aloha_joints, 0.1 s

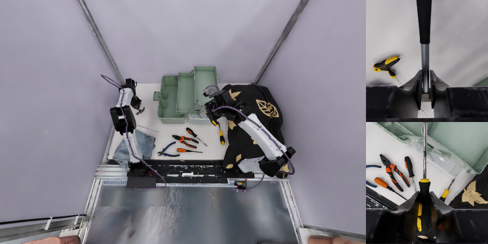R joints 37 77 88 -58 4 2, 268 -107 288, 58 37 -73, 56 -83 2, 21. L joints 11 126 110 -58 -11 -32, 459 402 85, 23 23 -94, 70 -72 0, 12. Camera -177 29 982, 49 2 -87, 1 -100 -2
[0.185, 2.199, 1.920, -1.008, -0.190, -0.557, 0.14, 0.654, 1.349, 1.540, -1.015, 0.066, 0.040, 0.24]

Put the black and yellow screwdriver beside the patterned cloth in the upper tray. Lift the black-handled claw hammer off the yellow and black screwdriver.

[0.268, 2.253, 2.000, -0.861, -0.063, -0.154, 0.00, 0.570, 1.580, 1.801, -1.071, 0.306, 0.242, 0.00]
